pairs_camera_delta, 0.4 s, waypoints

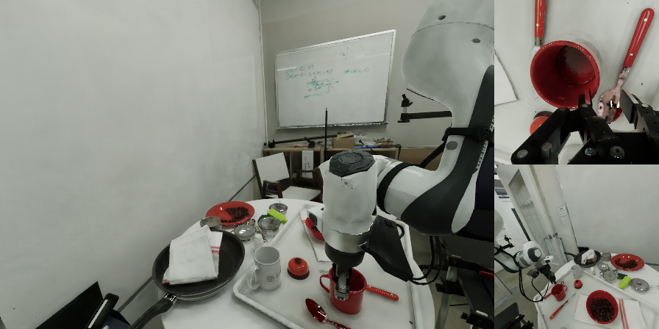R 224 297 480, 14 89 43, -39 44 -81, 35. Camera 527, -7 -97 -25

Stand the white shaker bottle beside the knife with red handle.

position x=-37 y=-53 z=+35 rotation rx=-2.9 ry=+1.6 rz=+1.1 grip=+8
